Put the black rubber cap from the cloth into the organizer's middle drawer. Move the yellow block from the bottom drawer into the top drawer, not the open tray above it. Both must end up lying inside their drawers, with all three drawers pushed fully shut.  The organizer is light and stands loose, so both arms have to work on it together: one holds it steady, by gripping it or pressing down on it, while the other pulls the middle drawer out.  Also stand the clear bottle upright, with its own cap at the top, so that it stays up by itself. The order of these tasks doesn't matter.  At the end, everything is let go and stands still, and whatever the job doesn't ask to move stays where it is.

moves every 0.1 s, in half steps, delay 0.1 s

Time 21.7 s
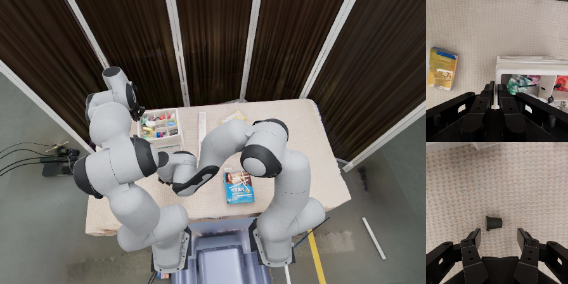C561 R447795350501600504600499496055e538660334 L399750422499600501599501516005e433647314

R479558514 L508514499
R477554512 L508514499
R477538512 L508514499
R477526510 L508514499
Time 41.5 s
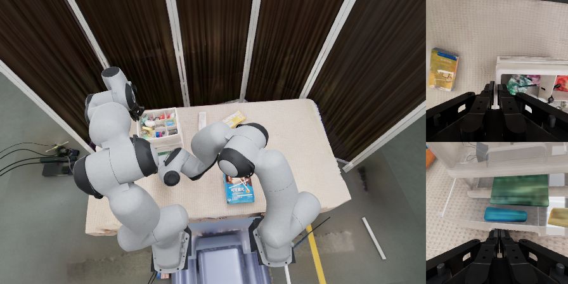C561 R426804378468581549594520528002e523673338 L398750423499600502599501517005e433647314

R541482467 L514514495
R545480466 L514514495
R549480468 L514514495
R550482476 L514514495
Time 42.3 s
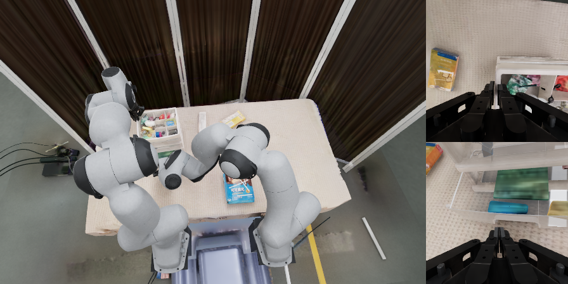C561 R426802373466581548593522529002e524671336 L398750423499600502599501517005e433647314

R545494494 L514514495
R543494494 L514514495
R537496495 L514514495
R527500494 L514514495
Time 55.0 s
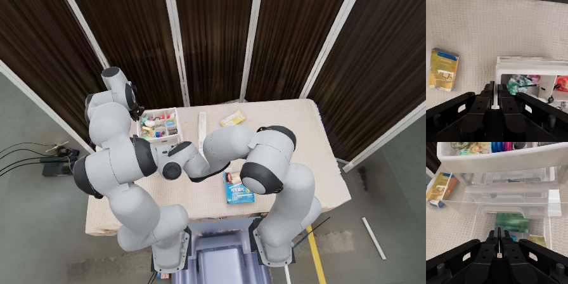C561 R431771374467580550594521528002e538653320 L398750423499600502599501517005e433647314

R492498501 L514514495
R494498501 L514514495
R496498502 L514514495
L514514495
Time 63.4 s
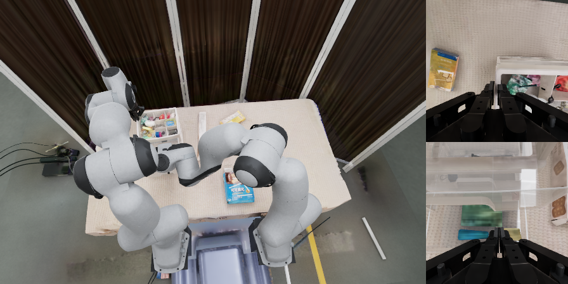C561 R442786377494591541599500514002e533658326 L398750423499600502599501517005e433647314

R477552512 L514514495
R477546512 L514514495
R477540512 L514514495
R477536510 L514514495
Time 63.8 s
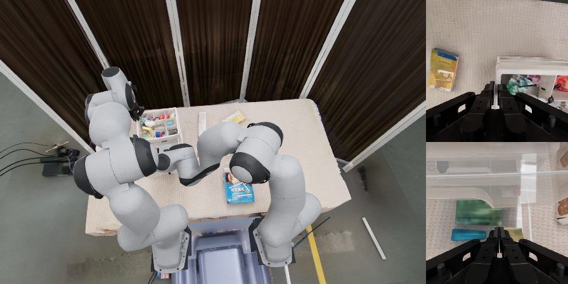C561 R442792378495592538599499515002e531661330 L398750423499600502599501517005e433647314

R477534508506500502499 L514514495
R475532508506500504499 L514514495
R475530510506500504499 L514514495
R475528510506500502499 L514514495
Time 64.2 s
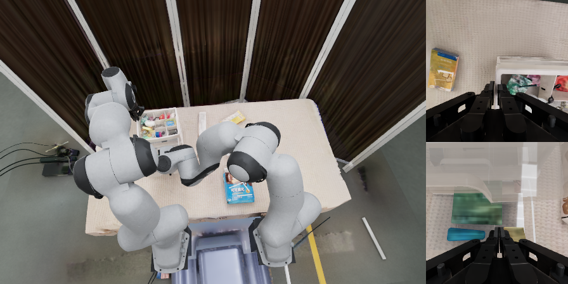C561 R442796378495592538599499515002e530663331 L398750423499600502599501517005e433647314

R477526512 L514514495
R475526512 L514514495
R475526512506500502499 L514514495
R475520510506500502499 L514514495
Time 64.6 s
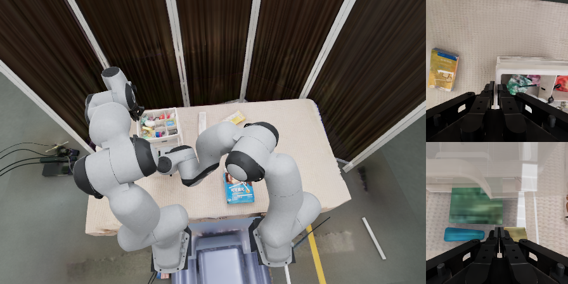C561 R442798378495592538599499516002e529664332 L398750423499600502599501517005e433647314

R477516510506500502499 L514514495
R477512510506502502499 L514514495
R477510510506502502499 L514514495
R477510510506502502499 L514514495
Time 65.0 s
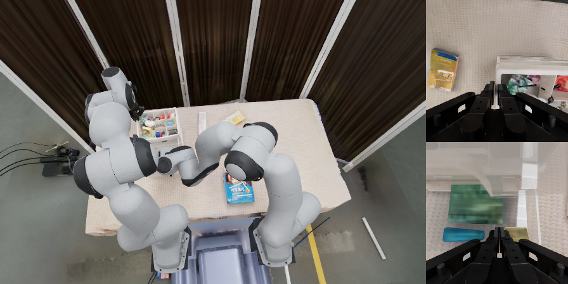C561 R442799378495592538599499516002e528665333 L398750423499600502599501517005e433647314

R477512510506500502499 L514514495
R481512508 L514514495
R487510507 L514514495
R494506505 L514514495
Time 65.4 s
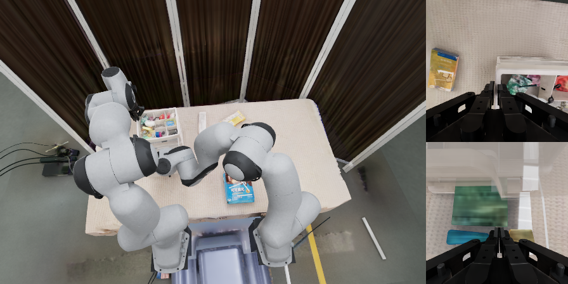C561 R440800378494592540599500516002e527666333 L398750423499600502599501517005e433647314

R500500504 L514514495
R502496502 L514514495
R504494500 L514514495
R504494500 L514514495
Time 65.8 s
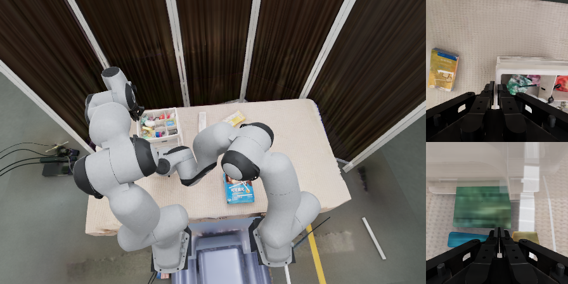C561 R439801379493592540599500516002e526668334 L398750423499600502599501517005e433647314

R506494501 L514514495
R506494499 L514514495
R504494498 L514514495
R504494498 L514514495
R504494498 L514514495
R502494498 L514514495
R502496496 L514514495
R504498496 L514514495
R504500496 L514514495
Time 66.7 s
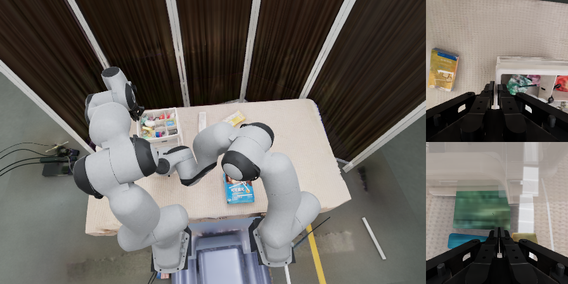C561 R439801379494591540599500515002e526667334 L398750423499600502599501517005e433647314

R504500496 L514514495
R504500496 L514514495
R500502496 L514514495
R496502496 L514514495
R490500495 L514514495
R486502495 L514514495
R482502496 L514514495
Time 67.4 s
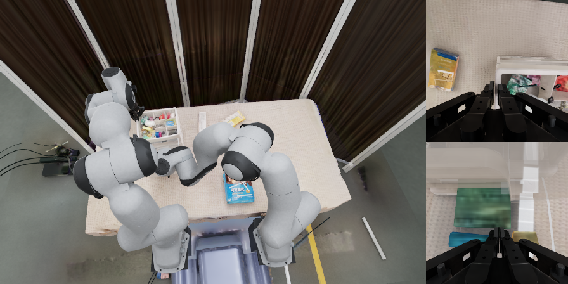C561 R439801379494591540599500516002e526667334 L398750423499600502599501517005e433647314

R480502498 L514514495
R476502502 L514514495
R474502504 L514514495
R475504506 L514514495
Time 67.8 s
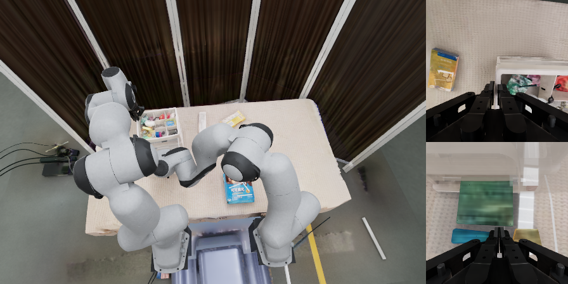C561 R438800378494591541599499517002e526667333 L398750423499600502599501517005e433647314

R479506506 L514514495
R482508504 L514514495
R484510505 L514514495
R484510505 L514514495
R484510505 L514514495
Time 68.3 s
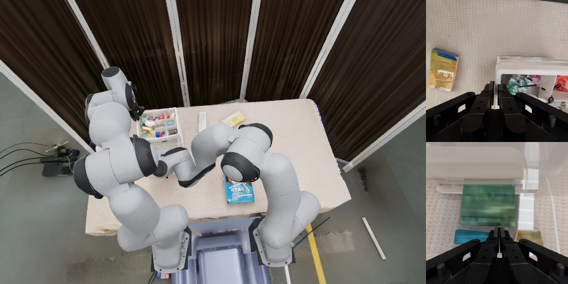C561 R437800378494591541599499517002e525667333 L398750423499600502599501517005e433647314

R488512503 L514514495
R492510501 L514514495
R496510498 L514514495
R500510496 L514514495
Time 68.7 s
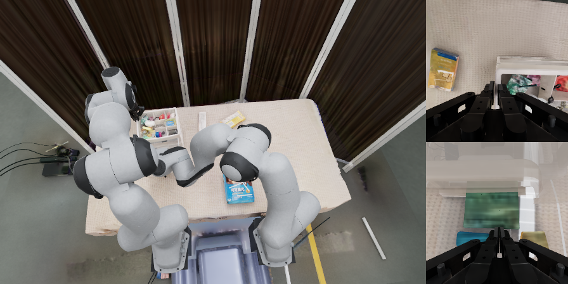C561 R435800379494591541599500515002e524668334 L398750423499600502599501517005e433647314

R502510494 L514514495
R502510494 L514514495
R502510494 L514514495
R502510494 L514514495
R502510494 L514514495
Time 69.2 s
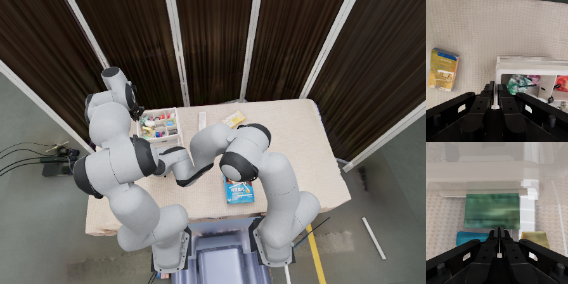C561 R434800379494591541599500515002e524669334 L398750423499600502599501517005e433647314

R502510494 L514514495
R502510494 L514514495
R502510494 L514514495
R502510494 L514514495
R506502499499500494499 L514514495
R508494501499500490499 L514514495
R510478501499500490499 L514514495
R512464503501498492499 L514514495
R511452507502498494499 L514514495
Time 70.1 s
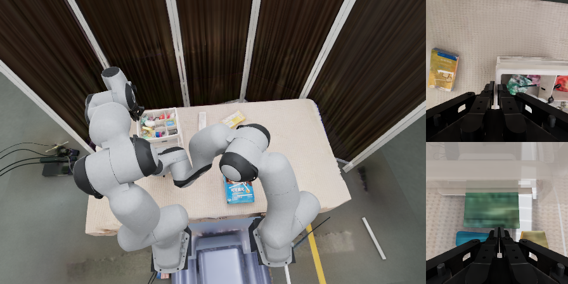C561 R435800378497592540599497515002e524669334 L398750423499600502599501517005e433647314

R511440511 L514514495
R511440513 L514514495
R513446513 L514514495
R527456514 L514514495
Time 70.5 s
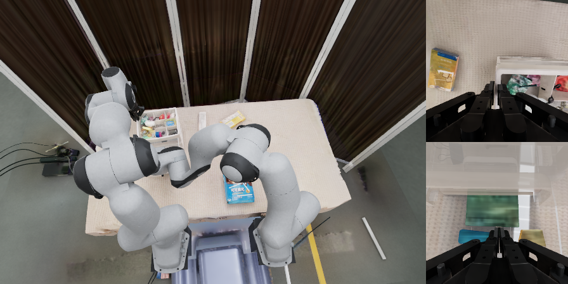C561 R434797378499592539599495515002e524668333 L398750423499600502599501517005e433647314

R541464513 L514514495
R557468513 L514514495
R569468510 L514514495
R574468506 L514514495
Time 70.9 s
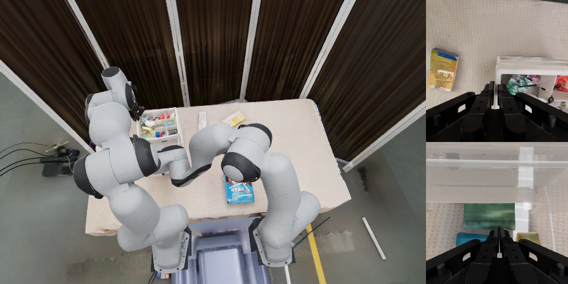C561 R436796379500592539599494514002e526667333 L398750423499600502599501517005e433647314

R574466504504496502499 L514514495
R562472503506496504499 L514514495
R550480504506496504499 L514514495
R540488503508496505499 L514514495
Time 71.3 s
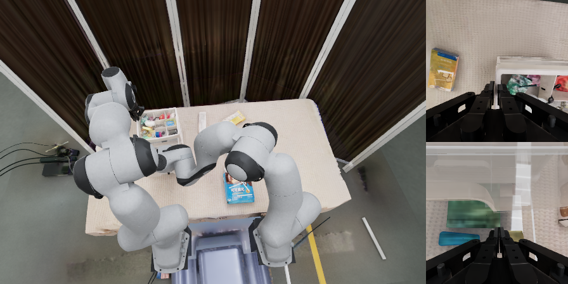C561 R443797380501593538599494514002e528665332 L398750423499600502599501517005e433647314

R532494505508496505499 L514514495
R526494504508498505499 L514514495
R520494504506498504499 L514514495
R514496505505498506499 L514514495
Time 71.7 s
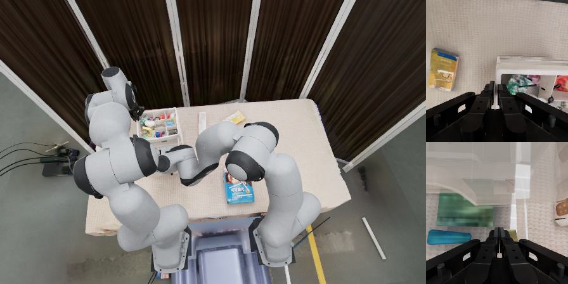C561 R446799379501592538599493514002e529664332 L398750423499600502599501517005e433647314

R512498505505498506499 L514514495
R510500505507498507499 L514514495
R512506503506498504499 L514514495
R512504501506498504499 L514514495
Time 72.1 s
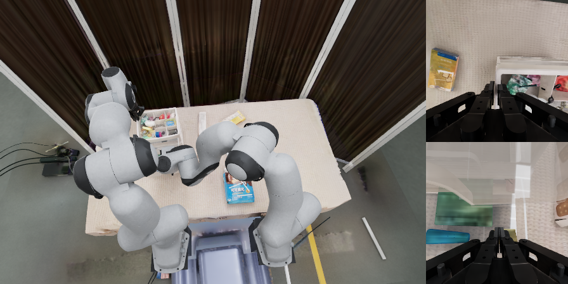C561 R446799380501592539599493515002e529664333 L398750423499600502599501517005e433647314

R512504501504498504499 L514514495
R512504501 L514514495
R512504501 L514514495
R512504501 L514514495
R512504501 L514514495
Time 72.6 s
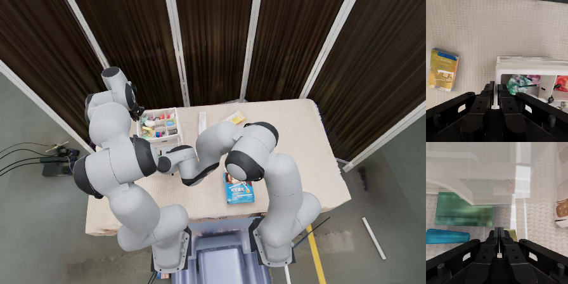C561 R446799380500592540599493515002e529664333 L398750423499600502599501517005e433647314

R512504497 L514514495
R513504493 L514514495
R513504491 L514514495
R513504491 L514514495
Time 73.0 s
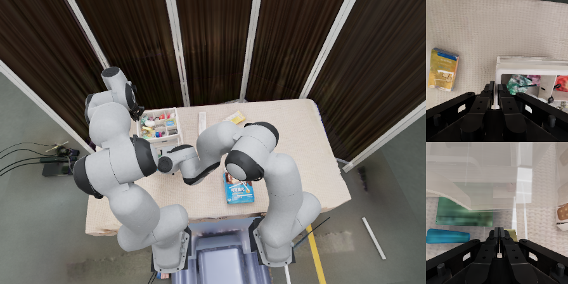C561 R446799381498591541599495516002e529665333 L398750423499600502599501517005e433647314

R513504491 L514514495
R513504491 L514514495
R513504491 L514514495
R507504493 L514514495
R501506494 L514514495
R496506498 L514514495
R490506499 L514514495
R484504499 L514514495
R478504498 L514514495
R474504498 L514514495
R472506498 L514514495
R472506498 L514514495
R472506498 L514514495
